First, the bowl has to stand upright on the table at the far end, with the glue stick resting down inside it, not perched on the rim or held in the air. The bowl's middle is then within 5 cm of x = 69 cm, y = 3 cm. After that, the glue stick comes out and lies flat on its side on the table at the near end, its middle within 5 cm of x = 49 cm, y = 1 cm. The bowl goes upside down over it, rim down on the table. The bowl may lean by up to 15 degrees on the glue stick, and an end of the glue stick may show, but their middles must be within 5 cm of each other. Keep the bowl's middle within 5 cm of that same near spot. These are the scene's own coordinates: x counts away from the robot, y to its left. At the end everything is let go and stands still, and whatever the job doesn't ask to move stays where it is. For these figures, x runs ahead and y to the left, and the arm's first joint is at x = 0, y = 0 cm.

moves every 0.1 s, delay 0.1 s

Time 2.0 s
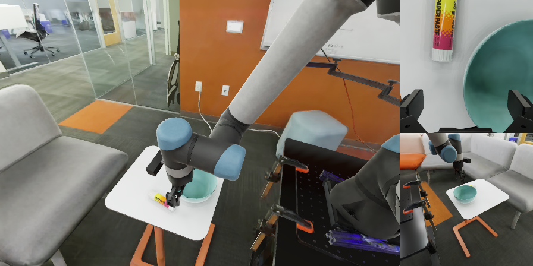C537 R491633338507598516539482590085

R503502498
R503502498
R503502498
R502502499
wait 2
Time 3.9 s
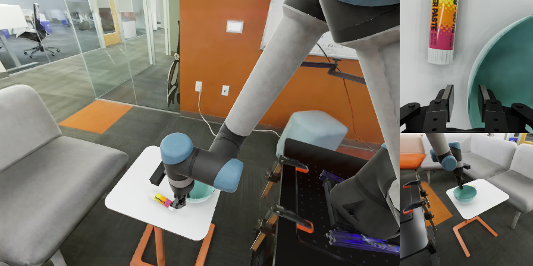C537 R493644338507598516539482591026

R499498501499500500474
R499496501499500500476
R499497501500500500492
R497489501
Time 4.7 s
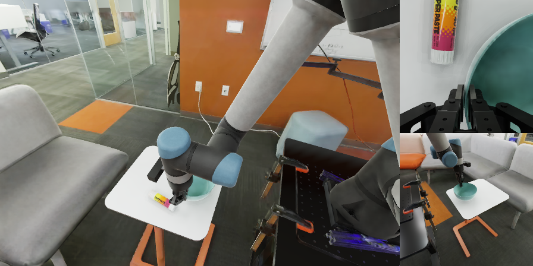C537 R490638339508598516538482591004

R472476509
R484486505
R491492503
R497496501
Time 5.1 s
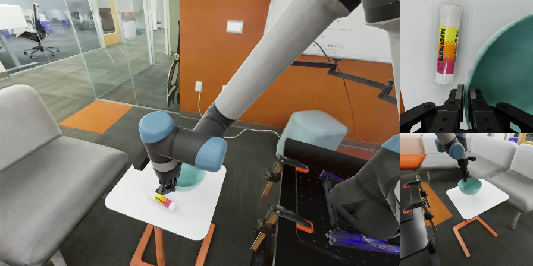C537 R482631341508598516538482591004

R497496501
R498497501
R498497501
R498498501
R499498500
hold
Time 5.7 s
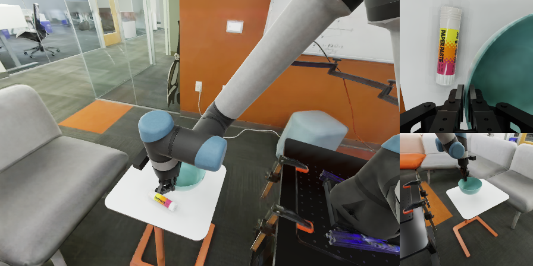C537 R482630341507598516538482591004

hold
hold
hold
R494501502
R479504508
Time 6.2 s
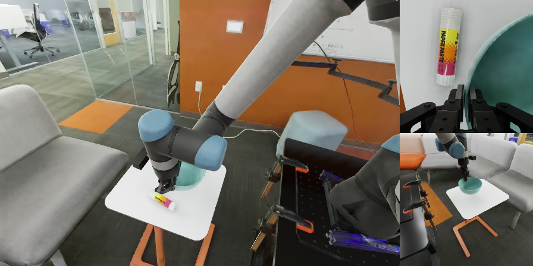C537 R481630341507598516538482591004

R459509516
R442514522
R434517524
R434519523
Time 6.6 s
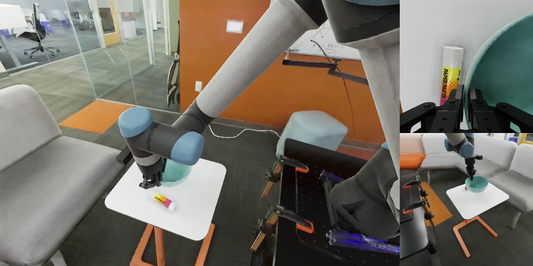C537 R469632346506598516538482591004

R441519520
R453517516
R470512509
R487508503
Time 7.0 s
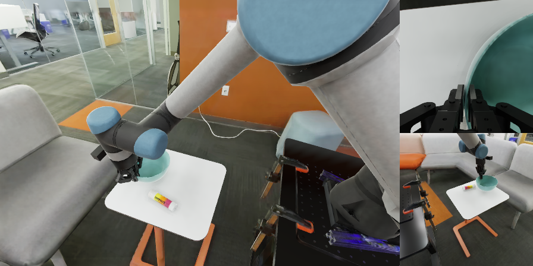C537 R446637354506598516539482591004

R498505499
R501504499
R501503499
R501503499
R501503499
R501503499
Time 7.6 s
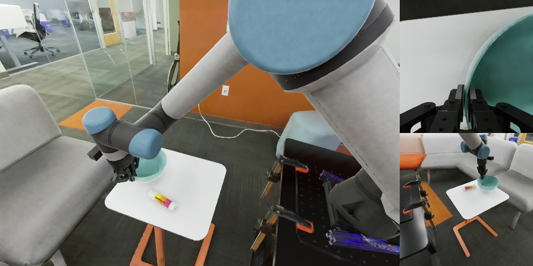C537 R443638355507598516538482591004

R500502499
hold
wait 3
R500506500
R500511500
